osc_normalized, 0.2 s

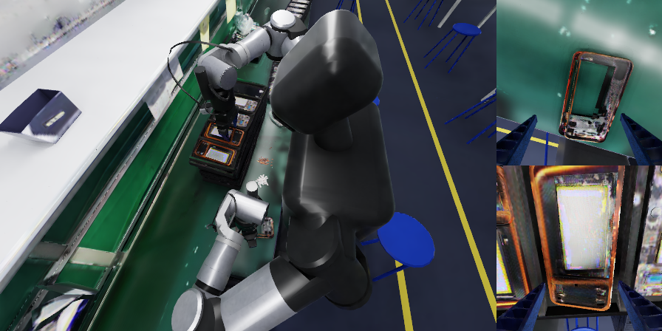R 324 -231 255, -1 -2 -100, -11 -99 2, 82. L 165 108 83, 0 0 -100, 40 -92 0, 96. Camera 127 285 884, 12 -50 -86, -97 -23 0

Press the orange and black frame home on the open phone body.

[-0.010, 0.002, 0.002, -0.002, -0.001, 0.013, -0.06, 0.000, 0.000, 0.000, 0.000, 0.000, 0.000, -0.88]
